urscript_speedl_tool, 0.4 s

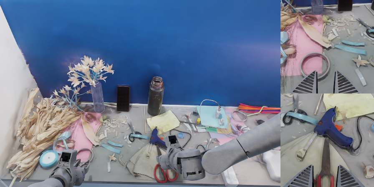R 139 821 470, -11 84 53, 98 0 20, 43. L -222 783 417, 7 71 70, 99 1 -11, 32. Camera 876, 2 66 75, 100 -3 0

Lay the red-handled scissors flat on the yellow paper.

speedl(in_tool([0.008, 0.001, 0.015, 0.00, 0.00, 0.00]), a=5) # right
rq_move(161) # right
speedl(in_tool([0.000, 0.000, 0.000, 0.00, 0.00, 0.00]), a=5) # left
rq_move(187) # left
